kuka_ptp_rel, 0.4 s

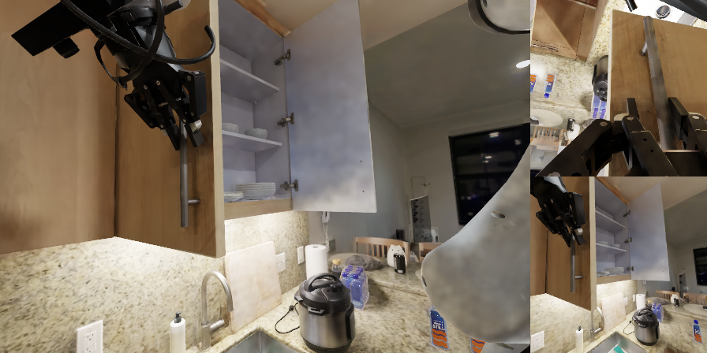R joints -30 -29 66 -91 -9 74 95, 343 284 774, 24 -52 -82, 90 43 -1, 33. Camera 7 416 684, 75 -66 8, -66 -75 -4

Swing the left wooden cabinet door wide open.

PTP_REL {A1 -10.07, A2 1.39, A3 10.25, A4 11.82, A5 -0.04, A6 -7.06, A7 0.27}
GRIP(90.3)
